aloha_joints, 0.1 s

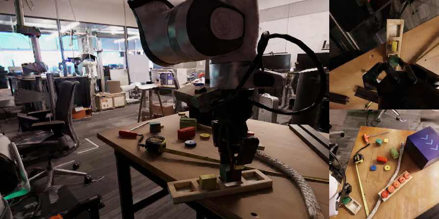R joints 12 -1 -25 -151 -6 149 20, 419 -97 41, 0 0 -100, 47 88 0, 31. Camera 64 -311 258, 63 75 -22, 76 -65 -3
[0.207, -0.016, -0.432, -2.627, -0.103, 2.605, 0.357, 0.35]

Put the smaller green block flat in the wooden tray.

[0.207, 0.001, -0.430, -2.631, -0.095, 2.628, 0.352, 0.00]
